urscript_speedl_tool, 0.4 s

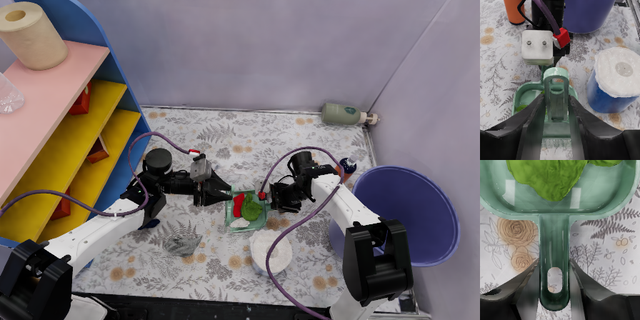R 144 816 285, -52 86 -1, -3 0 100, 27. L -18 654 268, 99 13 0, 1 -8 -100, 20. Camera 864, 2 87 49, 100 -2 0

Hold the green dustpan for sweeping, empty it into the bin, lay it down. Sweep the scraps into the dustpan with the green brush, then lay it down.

speedl(in_tool([0.126, 0.016, -0.030, 0.12, 0.64, -0.16]), a=5) # right
rq_move(255) # right
speedl(in_tool([-0.017, -0.004, -0.167, 0.05, -0.38, 0.05]), a=5) # left
rq_move(255) # left
